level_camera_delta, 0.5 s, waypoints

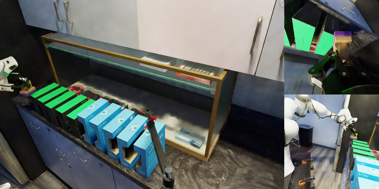R -718 589 1036, 14 81 56, -98 4 19, 23. Camera 793, -3 56 83, 100 6 0

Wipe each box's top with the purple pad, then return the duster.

R519479488514483503477
